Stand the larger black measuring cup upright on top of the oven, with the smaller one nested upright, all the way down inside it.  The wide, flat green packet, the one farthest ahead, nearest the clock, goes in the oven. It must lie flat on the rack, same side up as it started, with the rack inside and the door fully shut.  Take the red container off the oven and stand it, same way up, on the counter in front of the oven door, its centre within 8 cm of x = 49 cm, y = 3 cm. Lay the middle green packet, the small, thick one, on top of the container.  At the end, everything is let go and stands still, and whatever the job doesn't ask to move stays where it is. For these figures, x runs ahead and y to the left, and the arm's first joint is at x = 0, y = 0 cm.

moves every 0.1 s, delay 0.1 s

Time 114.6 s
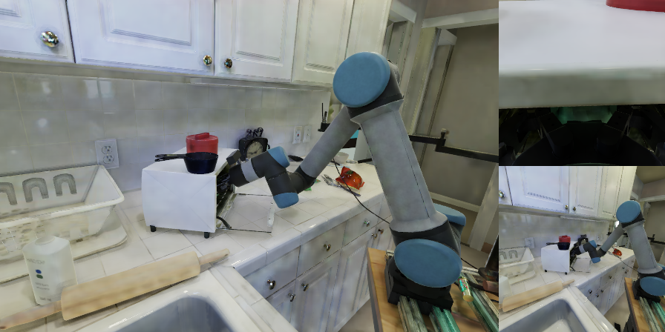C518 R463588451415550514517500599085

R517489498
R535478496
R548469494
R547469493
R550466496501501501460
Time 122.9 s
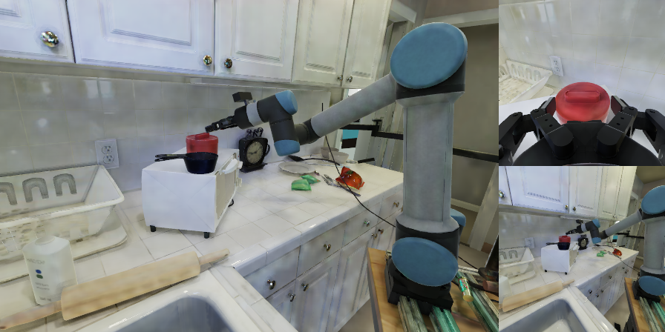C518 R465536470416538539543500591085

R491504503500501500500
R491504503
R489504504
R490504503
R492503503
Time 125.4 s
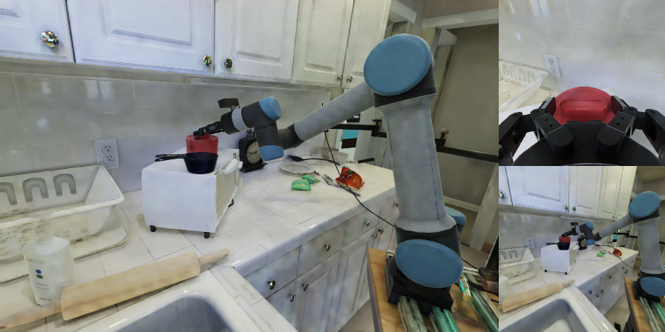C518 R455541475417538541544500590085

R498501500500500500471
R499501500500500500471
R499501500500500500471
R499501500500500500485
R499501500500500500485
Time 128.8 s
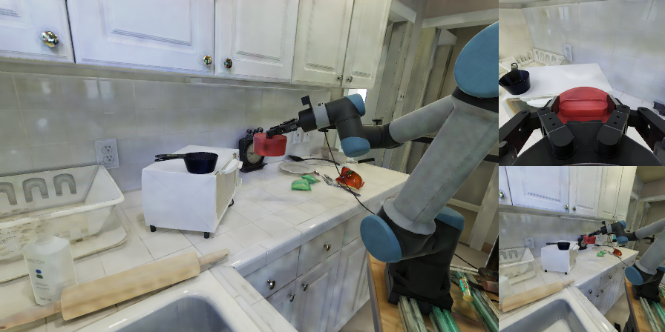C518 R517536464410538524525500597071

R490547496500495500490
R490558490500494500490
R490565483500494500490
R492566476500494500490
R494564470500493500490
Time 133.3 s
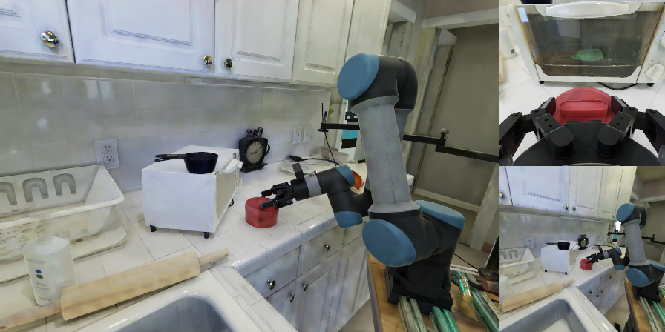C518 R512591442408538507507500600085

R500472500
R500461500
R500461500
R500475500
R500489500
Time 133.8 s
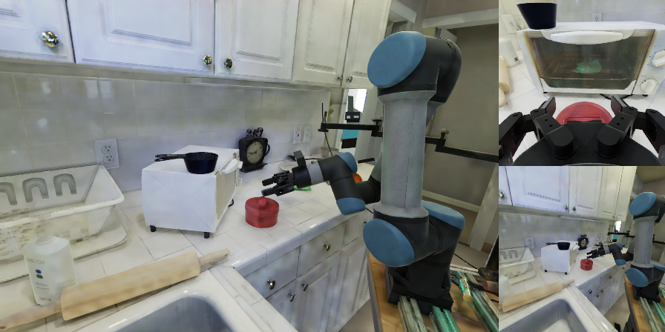C518 R512577442408538507507500600085

hold
hold
hold
R500500503500501499500
R502501510498503498500
R503502520495506496500
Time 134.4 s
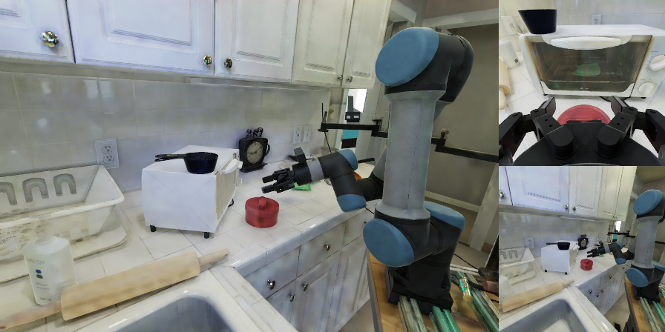C518 R512578443408539508509501600085

R506503530492510493500
R509504537490513491500
R513504542489515490500
R517503543488517489500
R522501543487518488500
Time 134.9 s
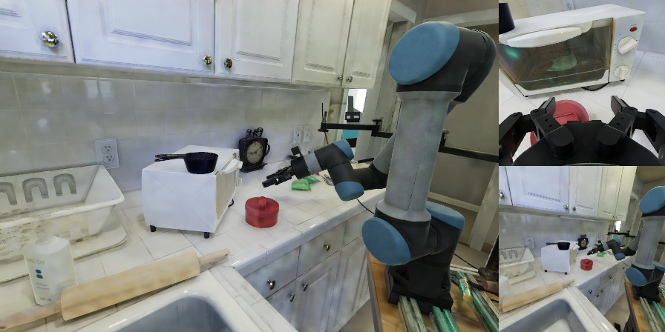C518 R517580460417553518529514595085

R526499539487519487500
R529497535487518487500
R531495529488517488500
R531494524489516489500
R530493518491515490500
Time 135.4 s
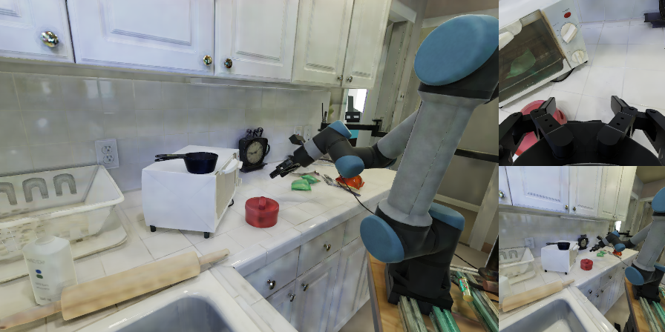C518 R530579475436572526558523578085

R526493512493513491500
R521493508495509494500
R513495504496505496500
R506497502498502499500
hold
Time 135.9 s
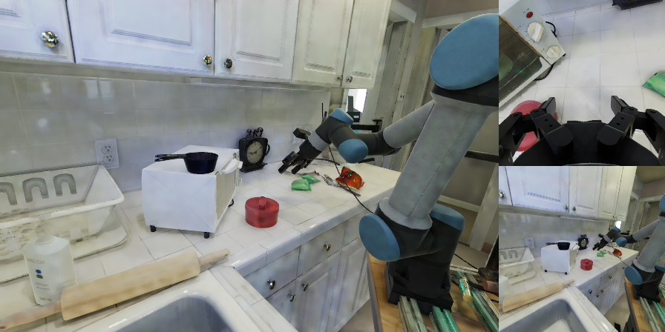C518 R539577478447580527570524568085

hold
hold
hold
R502501505498503498500
R508506519493508495500
R518512536486516490500
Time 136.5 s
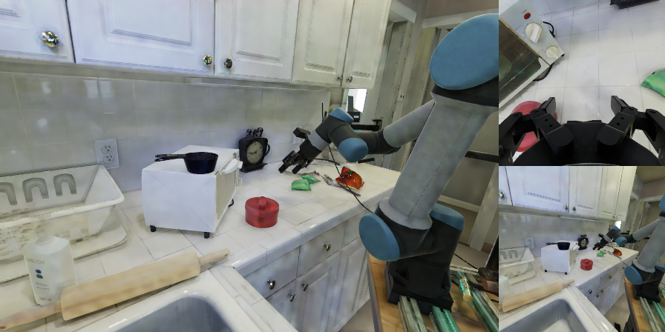C518 R540578480449582527573524564085

R528517550481523486500
R536520556478528482500
R541520557478530480500
R543519552479529479500
R541515544483525480500
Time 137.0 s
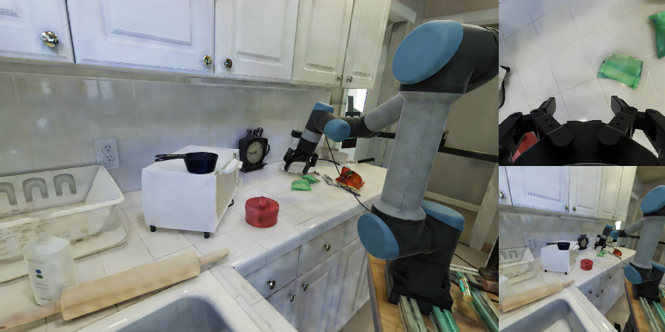C518 R556586504483598511597515521085

R534511533487519483500
R522507521492512489500
R510504509496506495500
R503502503
hold
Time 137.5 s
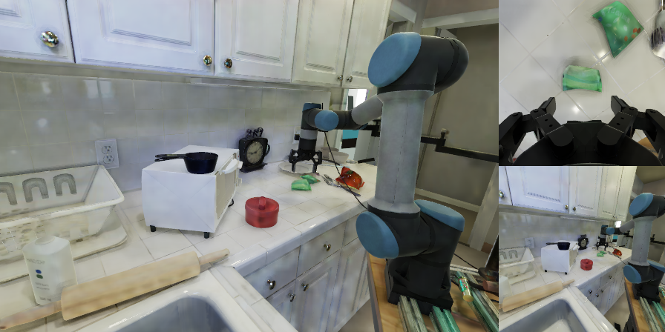C518 R566588513500600500600500501085

hold
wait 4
R500506502
R500511504
R500516505500499500500
R500516505
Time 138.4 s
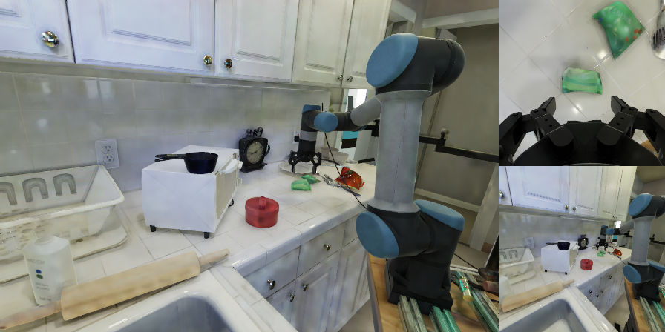C518 R566591514500600500600500501085

R500517504
R500516504500499500500
R500515503
R500512502
R501512501
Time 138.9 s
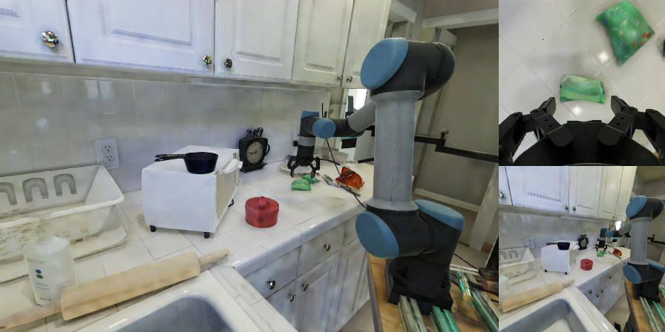C518 R565597517500600501600500503085

R501511500
R501512499
R500511499
R500510499
R500509499
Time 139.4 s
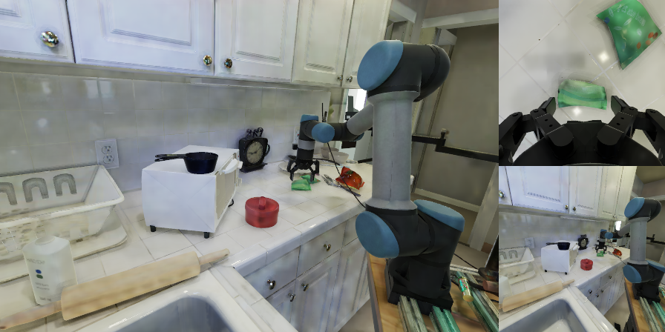C518 R565601518500600501600500503085

R500508498
R501508498499499500500
R501506498
R500506498
R500506498
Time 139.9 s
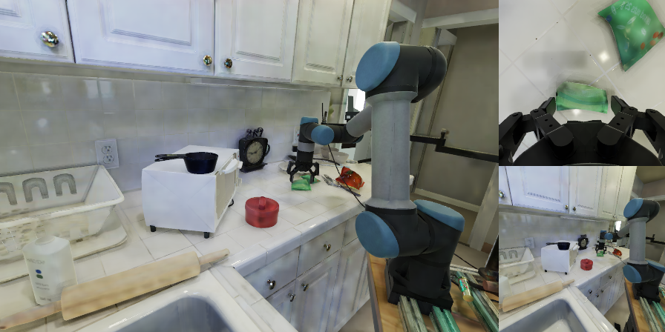C518 R566603518500600500600500503085

R500506498
R500506498
R499505498
R499506497
R500505497
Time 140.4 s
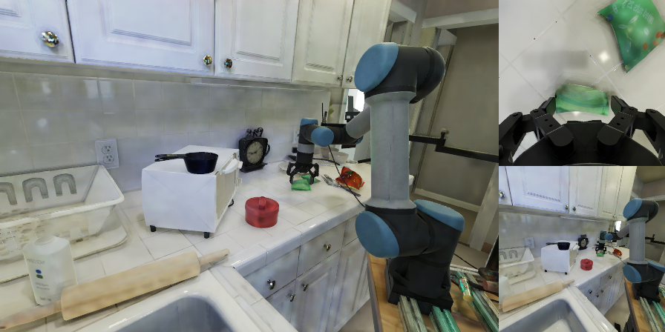C518 R566605518500600500600500503085

R500505497
R499505498
R499505497
R499505497
R499505497
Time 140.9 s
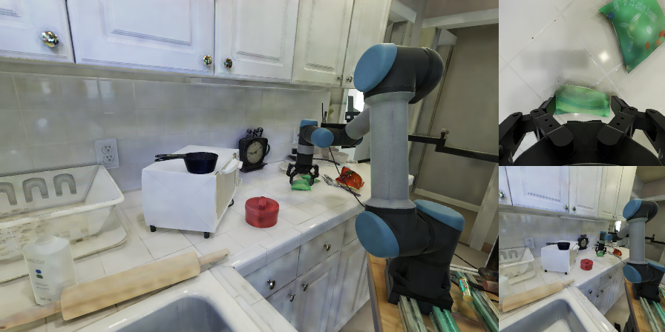C518 R566606518500600500600500503085

R499505498
R499505497
R499504497
R499503497
R499503497
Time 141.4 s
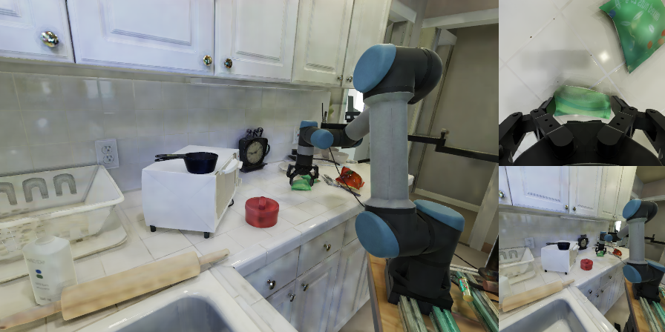C518 R566607518500600500600500503085

R499502497
R499502498
R500501499
hold
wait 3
R500500500500500500466
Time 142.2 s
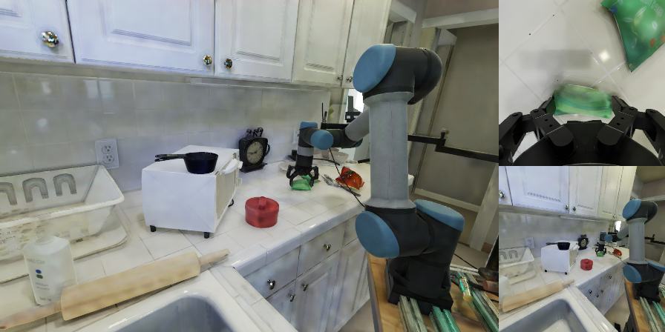C518 R566608517500600500600500503085

R500500500500500500466
R500499500500500500466
R500499500500500500481
R500500500500500500488
R500500501500500500488
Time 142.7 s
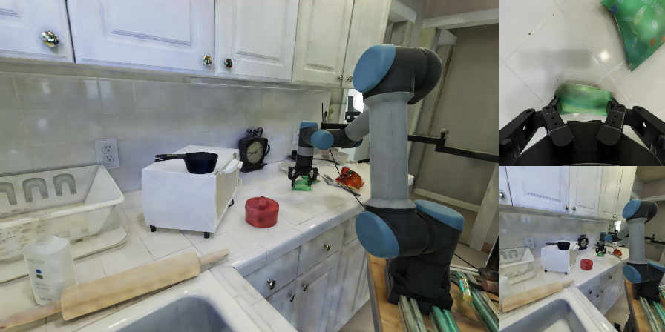C518 R566608517500600500600500503063

R497485496500500500488
R494471492
R492460489
R492460490
R492459490
R491459491
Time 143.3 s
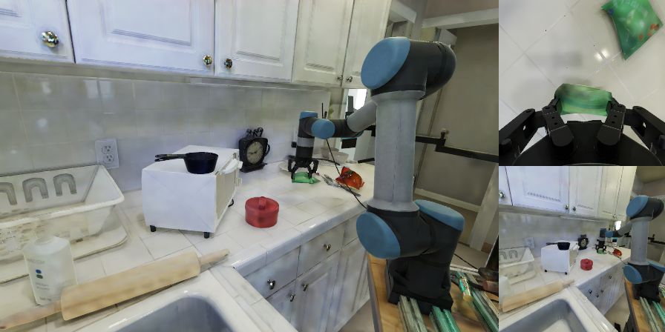C518 R563594512500600499600500503063

R494473495
R497487499
R499497501
R499497501
R500498501
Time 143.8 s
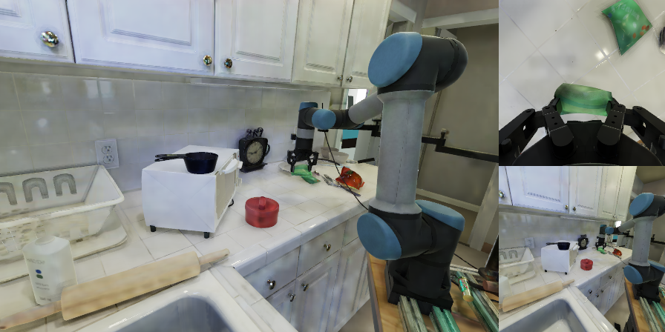C518 R561587511500600499600500503063

hold
hold
R492498494
R472497477
R445495451501501500490
R425495423
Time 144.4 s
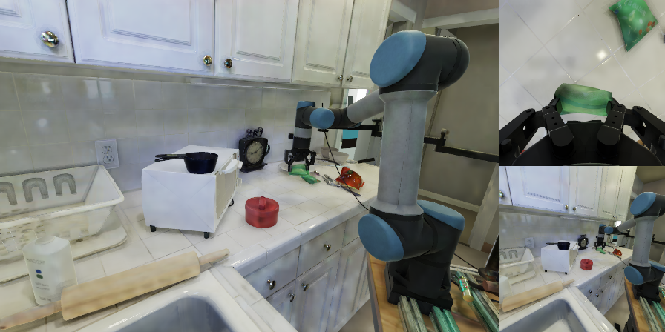C518 R552586504500600500600500503063

R418495402500502500490
R424495388
R436495384499502500490
R452496391500502500490
R468498410
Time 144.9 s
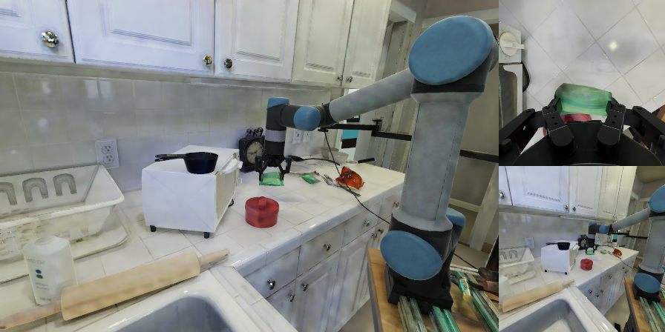C518 R519583456499600500600501500063

R484500441
R495501473
R500502493
R502503498
R502503499
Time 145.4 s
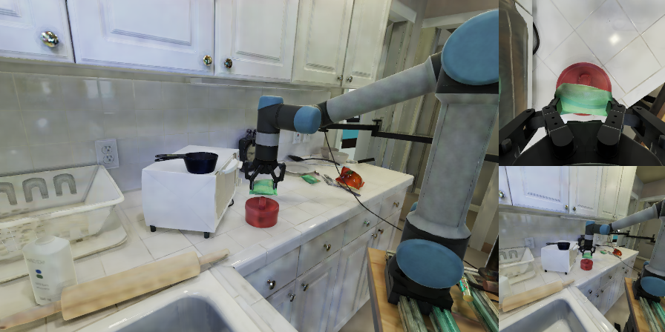C518 R515582442499600500600501500063

R502503499
R501502499
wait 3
R500504500
R500506500
R500507500
R501506500
R501506500
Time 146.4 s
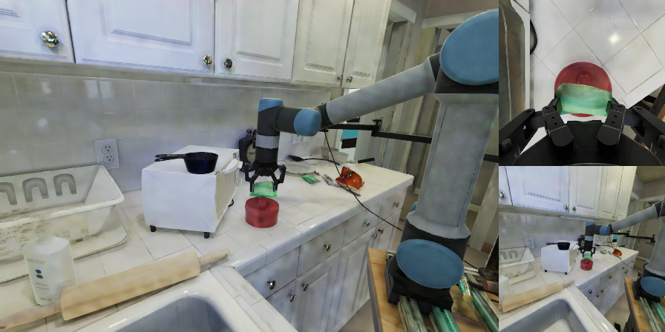C518 R515584442499600500600501500063

R500506500
R500506501
R500505501
R501504501
R500504501
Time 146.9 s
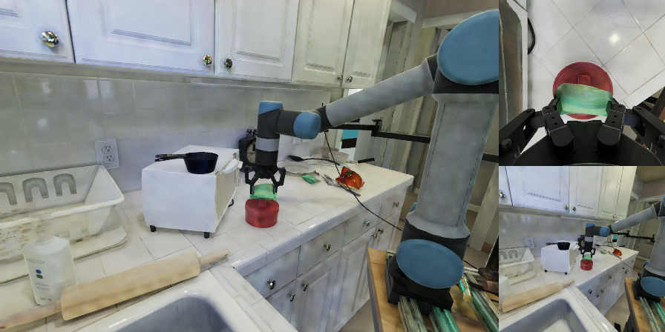C518 R515586442499600500600501500063

R500503501
R500503501
R501503500
R501504500
R500504500
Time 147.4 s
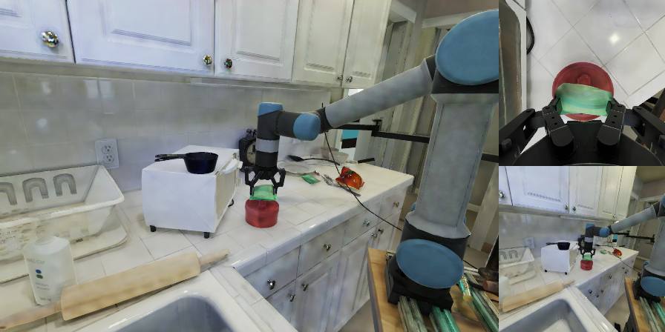C518 R515587442499600500600501500063

R500504501
R500504501
R500504500
R500504500
R500504500
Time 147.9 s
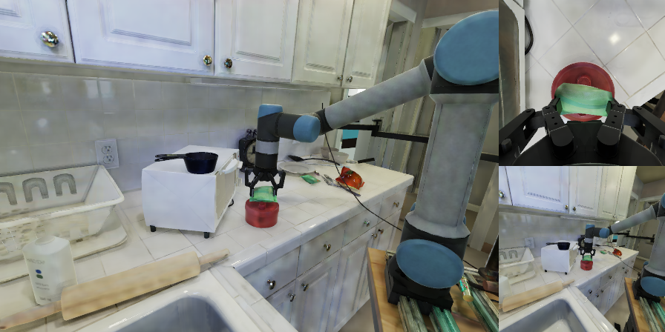C518 R515589442499600500600501500063

R500503501
R500502501
R501501500
hold
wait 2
R500499501500501500522
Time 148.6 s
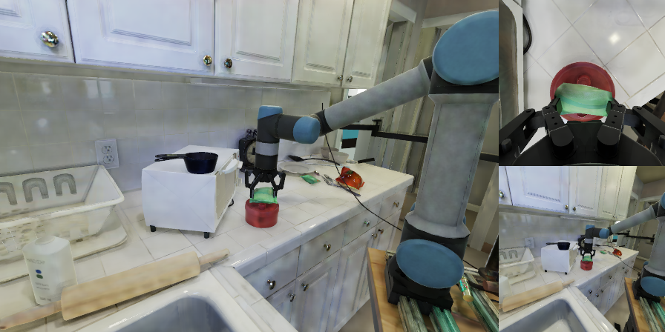C518 R515589442499600500600501500063

R500499501500501500522
R500500501500500500522
R499500500500500500514
R501479500
R502458500
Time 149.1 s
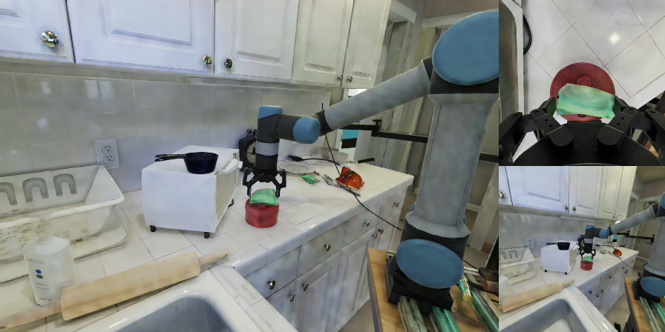C518 R515588442500600500600500499085

R511444499
R519446497
R527448496
R529448496
R519466498
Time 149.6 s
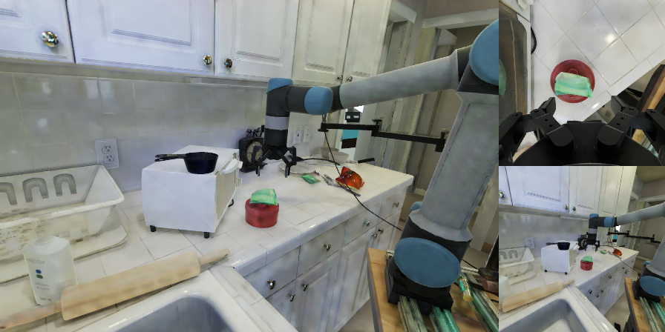C518 R524565440500600500600500499085

R508484499
R499498500
R499498500
hold
hold
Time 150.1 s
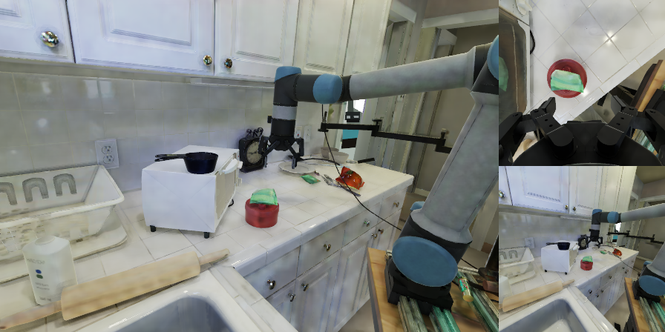C518 R526561440500600500600500499085

hold
hold
hold
hold
hold
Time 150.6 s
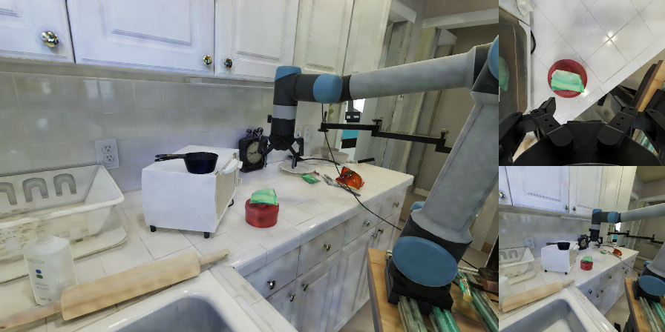C518 R526561440500600500600500499085

hold
hold
hold
hold
hold
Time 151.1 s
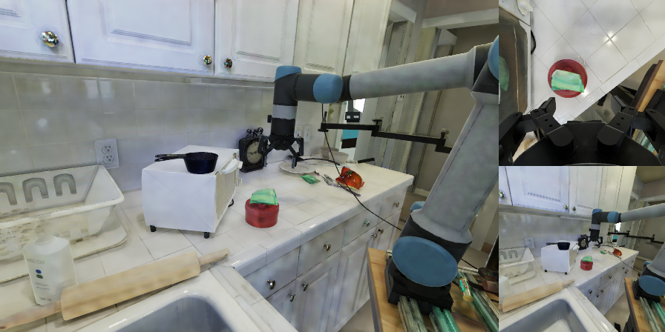C518 R526561440500600500600500499085

done
